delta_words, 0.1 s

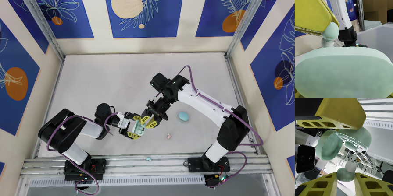R -17 729 307, -64 56 -52, 76 49 -42, 20. L -37 793 309, 94 1 -33, -33 21 -92, 58. Camera 961, -1 86 52, 100 1 0

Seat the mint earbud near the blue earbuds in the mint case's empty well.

R left 1 down 4 tipaway 0 close 4 L right 0 close 40
